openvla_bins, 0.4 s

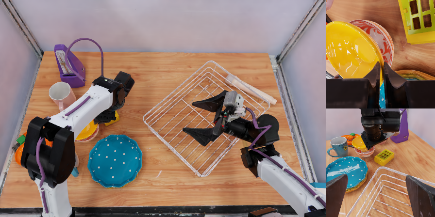R 87 23 700, -93 -35 5, 34 -82 46, 90. L -247 43 874, -53 18 83, 85 11 52, 4. Camera 891, 2 -47 -88

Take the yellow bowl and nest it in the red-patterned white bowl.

128 128 128 128 128 128 254 128 130 133 128 128 128 0
